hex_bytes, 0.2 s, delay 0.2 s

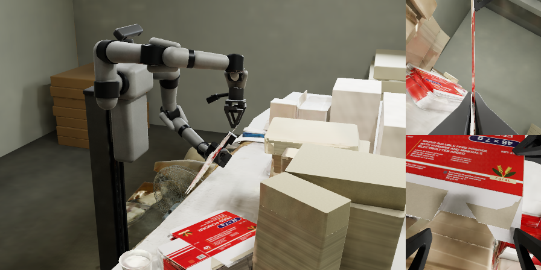R 120 557 1650, -3 98 -19, 20 19 96, 84. L 63 699 1714, 0 -49 -87, -81 -51 29, 3. Camera 841, 0 34 94, 100 0 0

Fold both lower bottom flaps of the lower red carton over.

7F77D087D74481A8650B9800800800800800800FFF
